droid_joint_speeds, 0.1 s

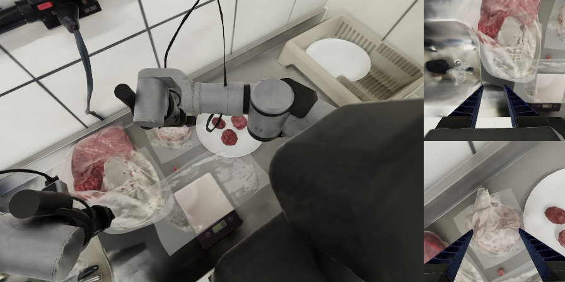R joints -102 -6 73 -35 -72 84 -3, 505 20 54, 29 -19 -94, -56 -83 -1, 103. L joints 65 108 80 -131 98 72 45, 310 328 153, 26 0 -97, 0 -100 -1, 51. Camera 111 129 750, 35 -24 -91, -56 -83 0

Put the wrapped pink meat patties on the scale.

[0.06, 0.01, 0.03, 0.01, 0.04, -0.06, 0.00, 0.00, 0.00, 0.00, 0.00, 0.00, 0.00, 0.00, 0.00, 0.49]
